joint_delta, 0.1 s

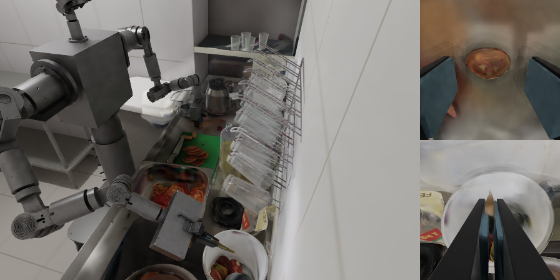R joints 139 -61 44 82 20 -53 -131, 633 -443 243, 85 7 -53, -3 -98 -18, 3. L joints -97 -88 115 -113 -5 118 -26, 330 375 33, 0 0 -100, -2 -100 0, 54. Camera 726 -793 888, -21 75 -63, 96 27 0

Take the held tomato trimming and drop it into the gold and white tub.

R500494497486496506500497 L505502501505502489504499
